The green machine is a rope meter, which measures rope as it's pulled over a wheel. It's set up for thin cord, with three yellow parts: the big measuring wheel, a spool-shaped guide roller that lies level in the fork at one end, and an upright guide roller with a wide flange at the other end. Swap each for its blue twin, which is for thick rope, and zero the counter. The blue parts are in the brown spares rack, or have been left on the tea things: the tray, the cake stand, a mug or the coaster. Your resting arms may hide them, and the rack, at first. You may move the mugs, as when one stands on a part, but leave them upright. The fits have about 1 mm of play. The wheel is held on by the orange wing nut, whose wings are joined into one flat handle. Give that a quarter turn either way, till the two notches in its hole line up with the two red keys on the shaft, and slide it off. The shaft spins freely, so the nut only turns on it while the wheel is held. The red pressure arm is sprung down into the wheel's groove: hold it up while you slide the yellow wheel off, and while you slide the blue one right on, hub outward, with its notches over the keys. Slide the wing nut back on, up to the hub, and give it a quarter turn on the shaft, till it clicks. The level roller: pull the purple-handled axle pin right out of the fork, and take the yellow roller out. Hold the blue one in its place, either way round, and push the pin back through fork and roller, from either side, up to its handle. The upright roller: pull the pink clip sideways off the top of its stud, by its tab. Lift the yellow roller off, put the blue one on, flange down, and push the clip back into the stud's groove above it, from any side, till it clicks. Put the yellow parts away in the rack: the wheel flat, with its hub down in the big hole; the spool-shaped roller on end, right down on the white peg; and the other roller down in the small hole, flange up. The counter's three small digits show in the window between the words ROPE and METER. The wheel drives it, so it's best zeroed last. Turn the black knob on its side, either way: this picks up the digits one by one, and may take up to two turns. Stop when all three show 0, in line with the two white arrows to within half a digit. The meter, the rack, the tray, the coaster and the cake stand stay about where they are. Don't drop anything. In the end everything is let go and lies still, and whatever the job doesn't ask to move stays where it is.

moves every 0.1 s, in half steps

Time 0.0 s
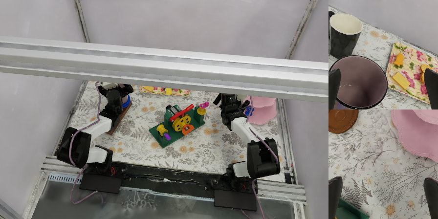C552 R576775478532540586585529455087 L441759497489496599593463509087

L503496500486506505500
L504494502474512511500
L508486501464518515500
L512472504462522515500
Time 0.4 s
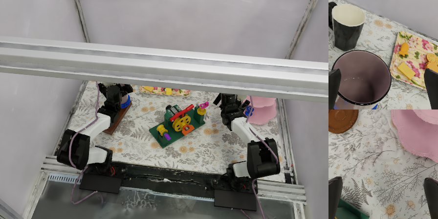C552 R576775478532540586585529455087 L441759498492507599594468510087

L517486500457526518500
L518506495451528520500
L518520495447528522494
L519526492446528524494
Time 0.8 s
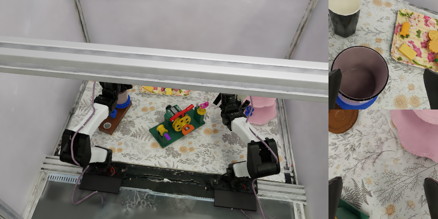C552 R576775478532540586585529455087 L443757499501527596597477506083

L518524490447528522485
L516520488450528523489
L514518488452528522481
L512520486453528521488
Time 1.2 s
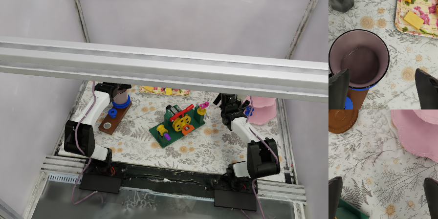C552 R576775478532540586585529455087 L445760499507551586599487499064

L511522488453528521481
L510522486453528521488
L510522486455528519483
L508520487458526517490
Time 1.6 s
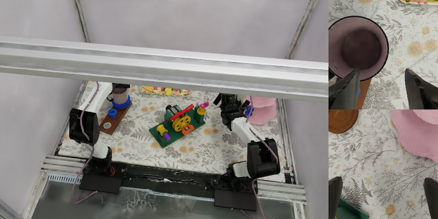C552 R576775478532540586585529455087 L446765499510570571599495490043

L504516485468522513494
L504512485474518511500
L505508487477518509500
L507504493480516509500
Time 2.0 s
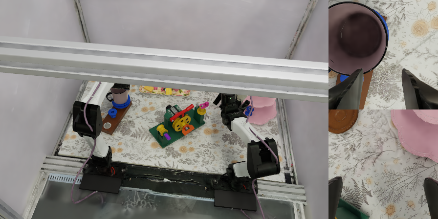C552 R576775478532540586585529455087 L447769497511581558599499484040

L510504498481516508500
L508500497485514506500
L505494497492512503500
L503486498498508501500
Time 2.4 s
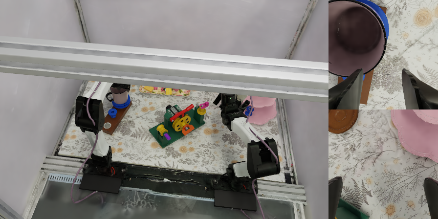C552 R576775478532540586585529455087 L447771497510586551598500480040

L504484499502506499500
L506482501502506499500
L505482504503506498500
L505482504504504499500
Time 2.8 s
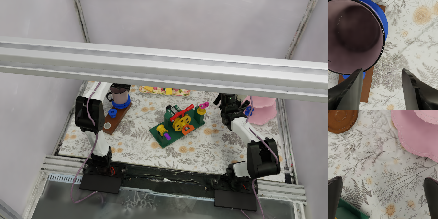C552 R576775478532540586585529455087 L447770496511586550598500479040

L504490502
L503496500
hold
L498496501
L498496501
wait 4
L502514506
L505528514
L505542521
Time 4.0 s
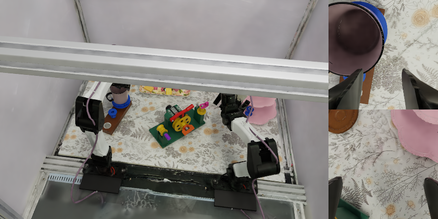C552 R576775478532540586585529455087 L448769497512585552597500478040

L506552525
L505554521
L505554521
L505548518
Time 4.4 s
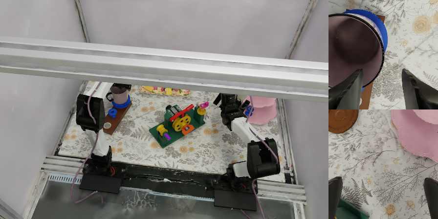C552 R576775478532540586585529455087 L448773500512584553597500478040

L504544517
L504544512
L504544512
L502544510
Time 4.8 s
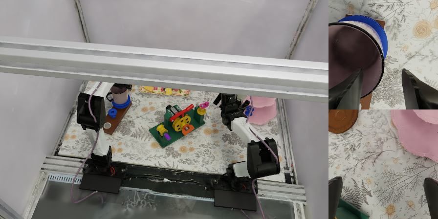C552 R576775478532540586585529455087 L449775502512584553597500477040

L502544510
L503544508
L502540506
L502536503
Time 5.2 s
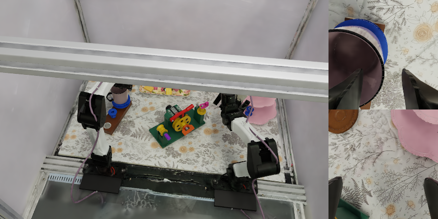C552 R576775478532540586585529455087 L449777503512584553597500477040

L501532502
L500532500
L502532499
L502532499
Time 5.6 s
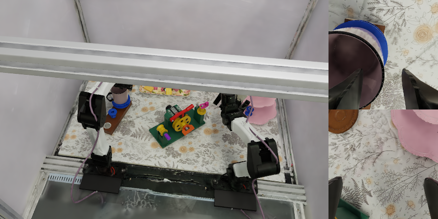C552 R576775478532540586585529455087 L449778503512584553597500477040

L500528497
L502518499
L503506500499500498460
L503498500502500499460
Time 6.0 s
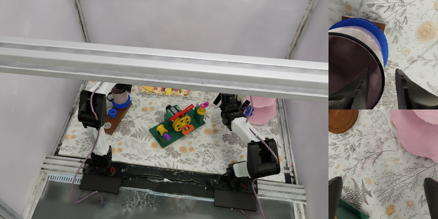C552 R576775478532540586585529455087 L449781503511585552597501478016

L503498500500500500474
L502500496499500498495
L500500497499502498495
L500500497499502498495
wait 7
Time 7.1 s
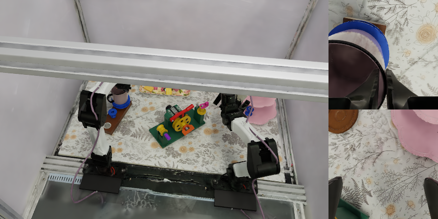C552 R576775478532540586585529455087 L449781504511585552597501478006

hold
hold
L503500498
L503500498
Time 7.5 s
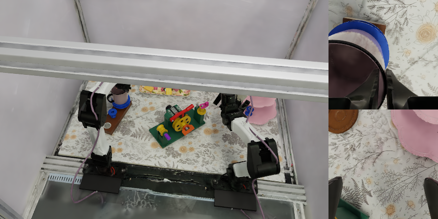C552 R576775478532540586585529455087 L449781503511585552597501477006

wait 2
L503484498
L503470498
L485460503500496500495
L465450510500490500495
L436452528505482504495
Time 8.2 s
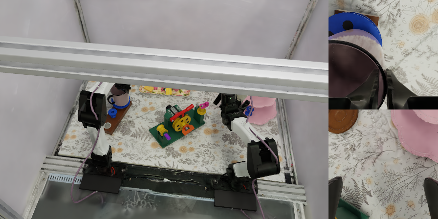C552 R576775478532540586585529455087 L449780501515587547597496476006

L410458546509476506495
L394466555513474508495
L394470558512476511495
L397468558514478512495
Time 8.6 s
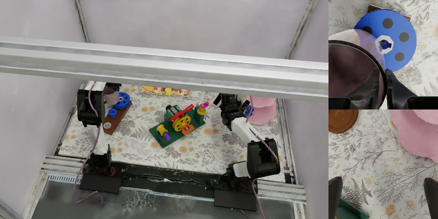C552 R576775478532540586585529455087 L435780505509588546599494490006

L401464560516480513495
L401468560516482513495
L400472556516482513495
L419492552516486513495
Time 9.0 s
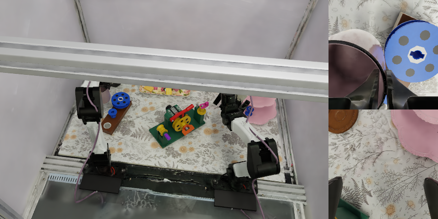C552 R576775478532540586585529455087 L422781508505589546600494501006

L440508547518492515495
L464520543518496515495
L475534537518500515495
L477542533515500514495
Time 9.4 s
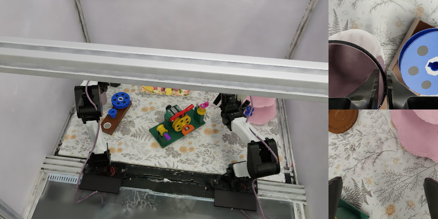C552 R576775478532540586585529455087 L418787510503588547600495504006

L478540538516500513495
L478518542518498515495
L478512542520498515495
L478506542520498515495
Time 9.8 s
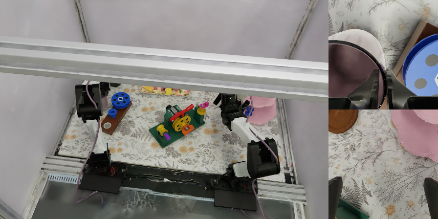C552 R576775478532540586585529455087 L418796509503589546600494503006

L479506539518498515495
L479502537516498516495
L479498537516498516495
L480500534515498514495
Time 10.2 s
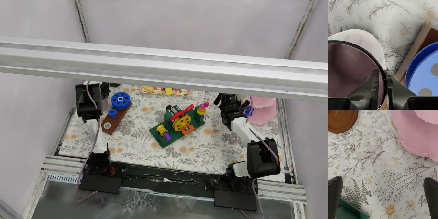C552 R576775478532540586585529455087 L418799510503588548600494503006

L479500532515498514495
L479496532513498515495
L481502528512498514495
L481508525509498513495
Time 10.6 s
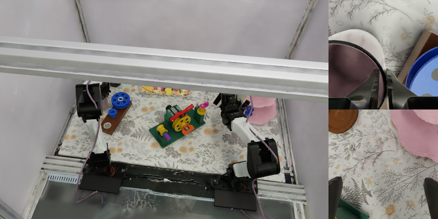C552 R576775478532540586585529455087 L418800511503587550600495503006

L480508524509498513495
L482508520508498514495
L481508518506498513495
L482508515505498514495
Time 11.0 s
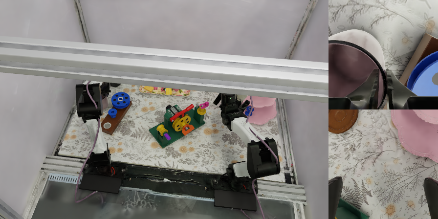C552 R576775478532540586585529455087 L418800512503586551600495503006

L483508514504498512495
L483508514504498512495
L485508513504498512495
L488508511501498509495
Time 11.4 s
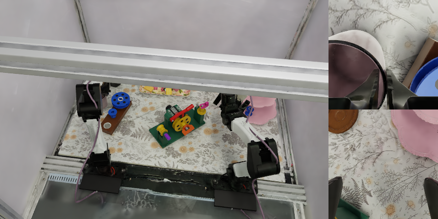C552 R576775478532540586585529455087 L417800514500585553600498503006

L492506506500498507495
L493504500
L494504499
L495502496
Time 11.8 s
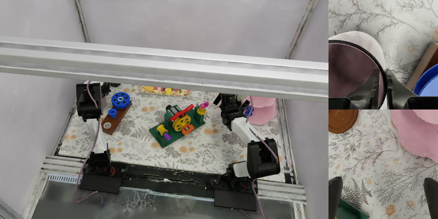C552 R576775478532540586585529455087 L416800515498584554600500503006

L497502495
L497502495
L497502495
L497502495
L498502497
L499502496
L499502496
L499502496
L499502496
L499502496
R487502475500488510500 L500500497
R473506448500476517500 L500500500
R458510427498464526500 L502500499499500498529
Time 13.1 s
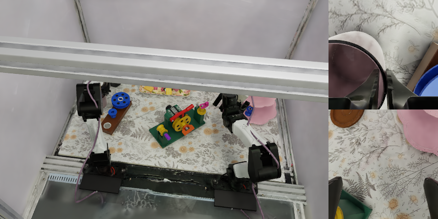C552 R574774474525540588586533461087 L416801515498584553600500503008

R451516420496460530500 L500498500499500498528
R444528427493456532500 L502496499499500498525
R436544430489454532500 L505484504
R431554433487452534500 L505450504508502497500
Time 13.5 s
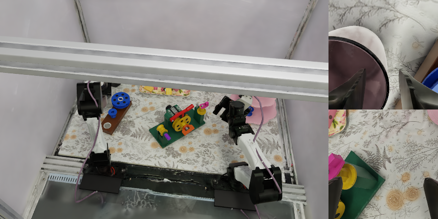C552 R569774465506539592587543476087 L416803513497587550600501504034

R428550436488452535500 L506424501508502497500
R425544442491452536487 L517398493509504499500
R423542446491452536487 L530376491512508499500
R438530460492462527490 L526392492512508499500
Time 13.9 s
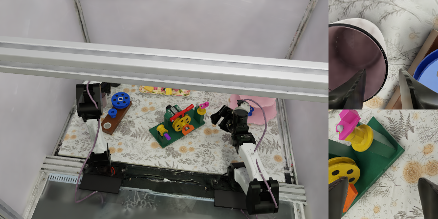C552 R560780456479540589583556494074 L416795511497587549600501503034

R444524469494466526488 L547410479509514499500
R447522474496468525489 L567430470503520498500
R450524474497468527492 L582436460499524498500
R447522476500468527488 L588430458502526499500
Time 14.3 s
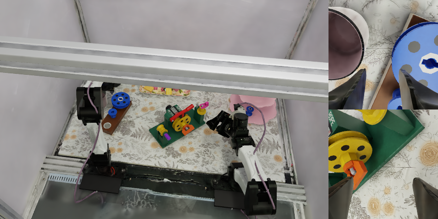C552 R553785451463541583577564503062 L425788507501588547600502495034

R446516482502468528489 L586426459504526499500
R444516483504468527492 L582426460504524499500
R442516487504466527489 L583430459504524499505
R440514488504466527489 L583434459503524500505
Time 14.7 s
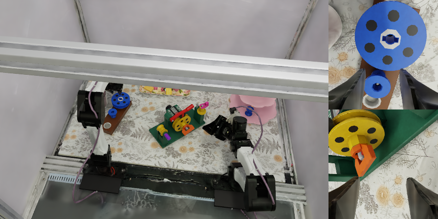C552 R547790449448538577569572511046 L437782501506589545598502481037

R441510490505466528492 L582440457502524499500
R444508493507468527494 L583442454502524499500
R442504494510468528494 L581442452503524498500
R443500496513468525495 L580444451503522498500
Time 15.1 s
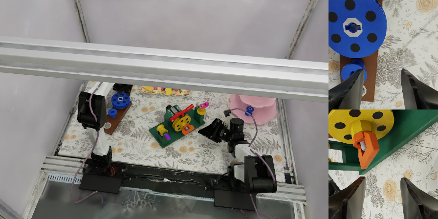C552 R540796448435535568559579516037 L449778494511591541594503467038

R446498499513470525500 L583446451502522496500
R448494502516470526500 L583448451502522496500
R449490504518472526500 L583452451499520496500
R462478502519478521500 L585458450499520496505
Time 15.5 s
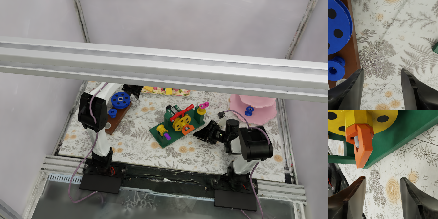C552 R534803448425531559549585519037 L462774487516591538589504454039

R474466498520484515500 L585462450499520496505
R484456499521490509500 L583470451498518497500
R489466495515492507500 L582478450496518498500
R490480492509494506500 L586484452494518499500
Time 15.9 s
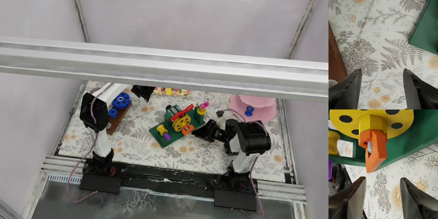C552 R533799449422523558546585527037 L474771480520592534582504442043

R490488490503494505500 L583488451493518497500
R493492490502494503500 L585490450493520497500
R496498491 L585492450493520497500
R498500494 L585492450495520496500
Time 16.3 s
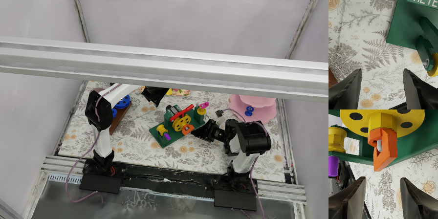C552 R532798448420521557544585530037 L485771474522593529574503433043

L588496451493520497500
L585498450493518497500
L581498452492518496500
L560496463494512495500
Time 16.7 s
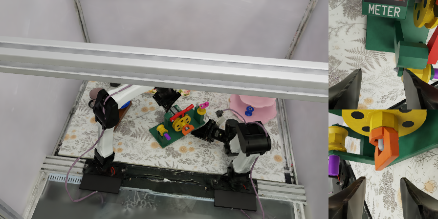C552 R531798448420521556543585530037 L499773466524594523564503423043

L550496467494510495500
L545494471495508493500
R500504500 L547494469495508493500
R500504500 L547496469495508493500
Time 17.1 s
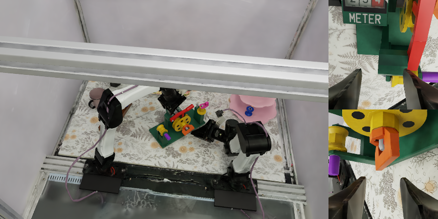C552 R531798448420521556543585530037 L504774463524595521560503420043

R501504502 L539494472495506493500
R501504502 L536492477495504493500
R501504502 L531490478495504493500
L533490477494504492500
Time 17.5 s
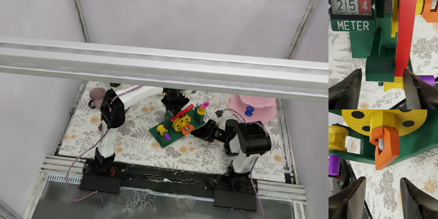C552 R531798448420521556543585530037 L507775462524595520557503418043

L532492475494504492500
L530492477494504492500
L525490480495502493500
L523488484495500493500
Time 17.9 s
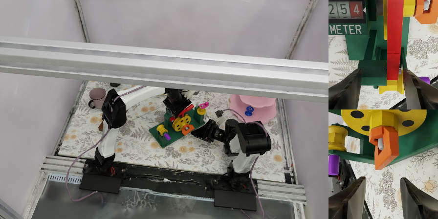C552 R531798448420521556543585530037 L509776461524595519556502417043

L520486486495500493500
L517486486495500493500
L514488485495500493500
L514488485495500493500
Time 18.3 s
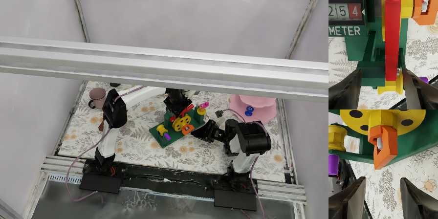C552 R531798448420521556543585529037 L510776460525595518556502417043

L512488486497500492500
L510492490498500494500
L505496494
L502496499
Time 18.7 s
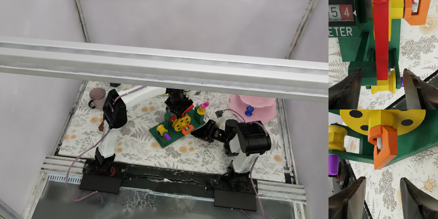C552 R531798448420521556543585529037 L511775459527595517556499417043

L501496502
L500496503
L500496503
L500496503
L500496503
L500496503
L498496501
L498496501
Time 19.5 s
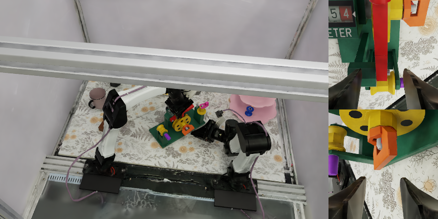C552 R531798448420521556543585529037 L511775459527595517556499417043

L498496501
hold
hold
hold
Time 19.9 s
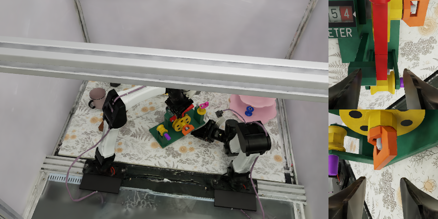C552 R531798448420521556543585529037 L511774459528595517556499417043

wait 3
R487504509503508508500 L499520506498498501500
R471510518503514515500 L502538510
R463508524503514515500 L505552514
R462492526509512513500 L513554515499498498500
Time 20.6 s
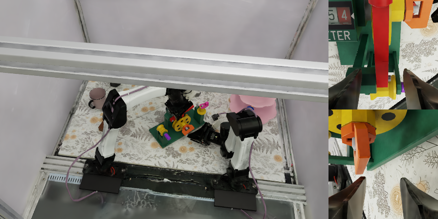C552 R527806448421525556543588521037 L511779459527595517556499417043

R475458534522512511500 L519552516
R481454535523510508500 L520552515
R490466531515508507500 L516544513
R494468536516510506500 L515542511
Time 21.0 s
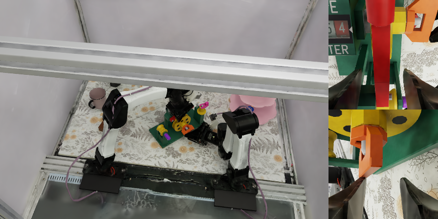C552 R524805448420522557541588523037 L513783460529594518556499417043

R495468538516510506500 L514544510
R493468539516510506500 L511548509
R492466540516510506500 L510548508495498503500
R494464541518510505500 L510548508496498505500
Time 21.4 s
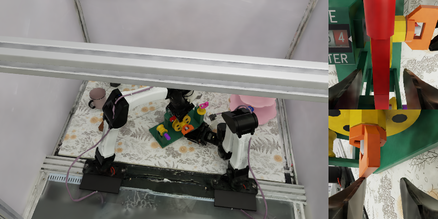C552 R524805448420522556540589523037 L514785461531593519556499417043

R494464541518512505500 L508550504495498506500
R497466541518512505500 L506548505495498506500
R497466541518512505500 L505550507495498506500
R499466540518512505500 L503544505495498506500
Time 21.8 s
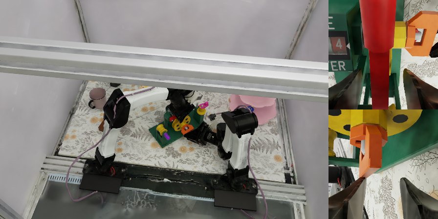C552 R523805448420522556540589523037 L515787462531593519556499417043

R499466540516512506500 L502540503495498506500
R500466539516512506500 L502536503495498506500
R502468538516512506500 L500534503495498506500
R502468538516512506463 L500534503495498506500
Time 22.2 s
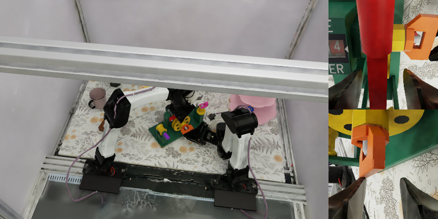C552 R523804448420521556540589523030 L516788462531593519556499417043

R503468539518512505463 L500534503495498506500
R506470540517512503476 L498532501495498506500
R505470538517512503500 L497522500496498505500
R505470538517512503500 L499506498
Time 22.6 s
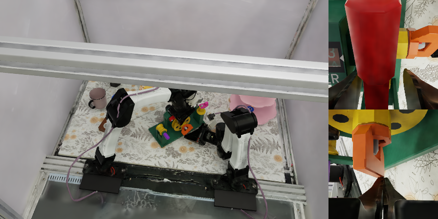C552 R522804448419521555539589524000 L515793462527595517556499417043

R505470538517512503500 L500496500
R505470538517512503500 L500494500
R505470538517512503500 L500494500
R505470538517512503500 L500494500
R505470538517512503500 L500494500
R505470538517512503500 L500494500
R505470538517512503500 L501494502
R505470538517512503500 L501494502
R505470538517512503500 L500494500
R505470538517512503500 L500494500
R505470538517512503500 L500494500
R506470537517512503500 L500496500
R505470538517512503500 L500496500
R505470538517512503500 L501496502
R505470538517512503500 L500496500
R505470538517512503500 L500496500
R500500500500500500500 L500500500
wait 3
R508500494502502499520 L498498504500502500500
R518502487500502497520 L496494505500504500500
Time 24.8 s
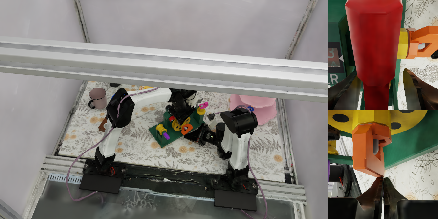C552 R522804448419521555539589523010 L515793462527595517556499417043

R524498493504508495524 L496494505
R528494498508512490508 L496494505
R528486502512512489511 L498494504
R529482506515514487507 L498494501
